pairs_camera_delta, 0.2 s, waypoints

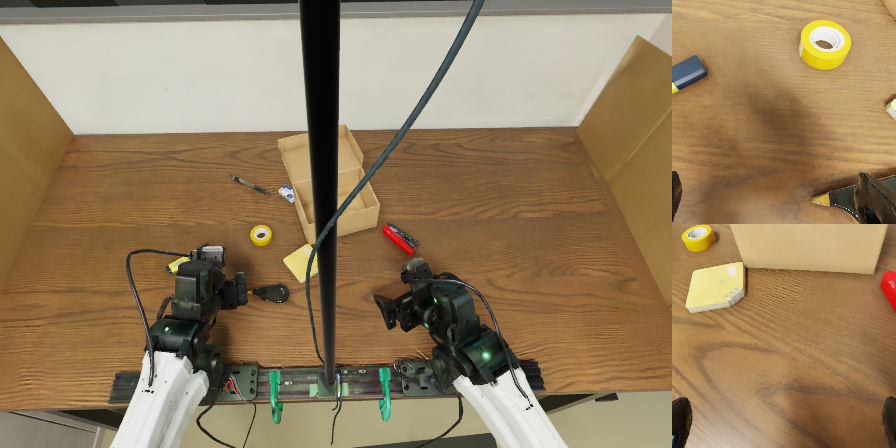R 128 141 864, -51 -29 81, 84 -37 39, 91. L -251 120 893, 2 -29 96, 100 -2 -3, 82. Camera 907, 1 -55 -83

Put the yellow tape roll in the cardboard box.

L: position x=+10 y=-40 z=+2 rotation rx=-3.8 ry=-0.5 rz=-4.7 grip=-4
